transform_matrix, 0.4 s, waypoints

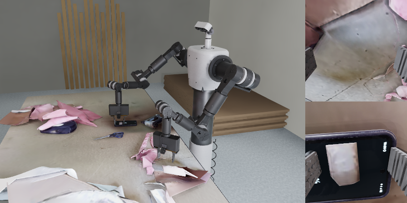R 589 -222 25, 2 1 -100, 96 -28 1, 65. L 475 425 70, -1 -3 -100, 68 -74 1, 80. Camera 985 1618 874, -32 -88 -34, -94 34 0
right matrix: 0.280 0.960 0.015 0.589 0.960 -0.280 0.008 -0.222 0.012 0.013 -1.000 0.025; gripper: 0.065
left matrix: 0.736 0.677 -0.013 0.475 0.677 -0.736 -0.027 0.425 -0.028 0.011 -1.000 0.070; gripper: 0.080

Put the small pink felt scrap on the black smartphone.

right matrix: 0.278 0.960 0.017 0.576 0.960 -0.279 0.009 -0.213 0.013 0.013 -1.000 0.055
left matrix: 0.735 0.677 -0.013 0.475 0.677 -0.735 -0.028 0.425 -0.028 0.011 -1.000 0.070
